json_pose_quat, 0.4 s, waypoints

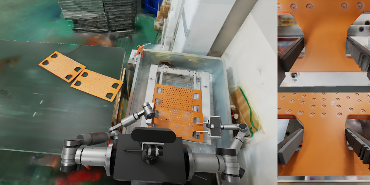R 319 -423 6, 16 76 -63, 99 -12 11, 57. L 367 -66 8, 8 -27 -96, -99 12 -12, 56. Camera -111 50 1177, 53 2 -85, 5 -100 1
{"right": {"position": [0.319, -0.423, 0.006], "rotation": [0.248, -0.660, -0.616, -0.352], "gripper": 0.057}, "left": {"position": [0.367, -0.066, 0.008], "rotation": [0.057, 0.652, -0.745, 0.128], "gripper": 0.056}}

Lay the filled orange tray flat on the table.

{"right": {"position": [0.332, -0.362, 0.070], "rotation": [0.247, -0.659, -0.618, -0.352], "gripper": 0.040}, "left": {"position": [0.379, -0.005, 0.073], "rotation": [0.057, 0.650, -0.746, 0.129], "gripper": 0.040}}
